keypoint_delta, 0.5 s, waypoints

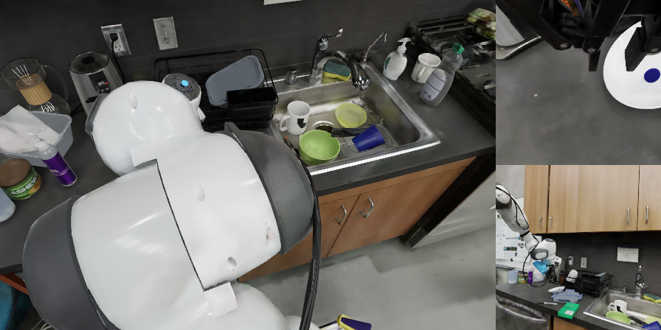R -243 686 567, -37 89 26, 93 36 6, 31. Camera 927, 1 79 61, 100 -1 0

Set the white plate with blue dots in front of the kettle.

R656519592465480439448493442
